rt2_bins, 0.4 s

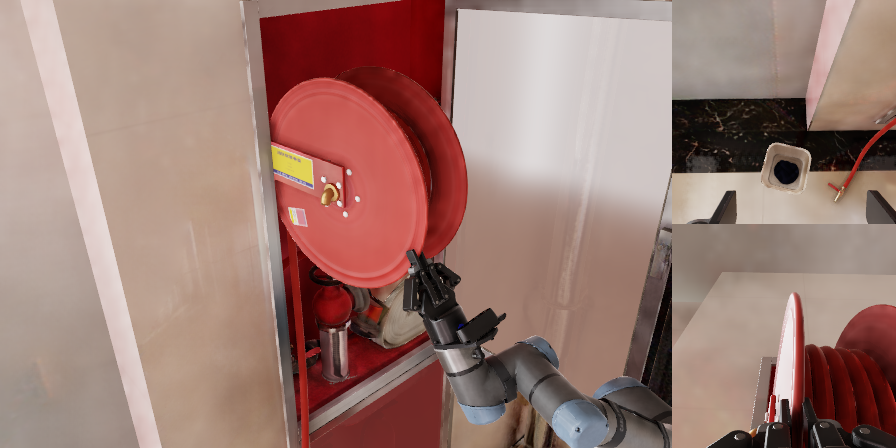R 319 -184 1564, 52 6 85, 0 -100 7, 11. L 366 344 1039, 45 -1 -89, -2 -100 0, 87. Camera -286 477 2069, 70 -56 -44, -64 -77 -4

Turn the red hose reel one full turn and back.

0 128 128 127 128 128 128 231 128 128 128 128 128 128 0
